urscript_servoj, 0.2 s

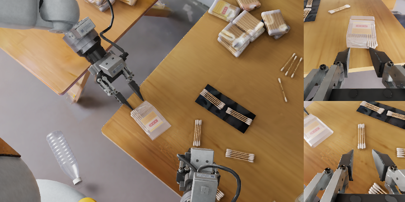R joints -47 20 -36 114 56 -8 16, 393 -177 36, 62 40 -67, 54 -84 0, 34. L joints 14 -48 58 -72 -39 -19 48, 407 27 8, -9 -87 -49, -99 10 0, 37. Camera 126 -257 974, 30 24 -92, 63 -77 0
servoj([-0.8179, 0.3506, -0.6298, 1.9930, 0.9809, -0.1360, 0.2809]) # right
rq_move(167) # right
servoj([0.2388, -0.8327, 1.0060, -1.2485, -0.6860, -0.3321, 0.8392]) # left
rq_move(160) # left

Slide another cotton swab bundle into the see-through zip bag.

servoj([-0.8130, 0.3618, -0.6301, 1.9835, 0.9789, -0.1408, 0.2811]) # right
rq_move(161) # left
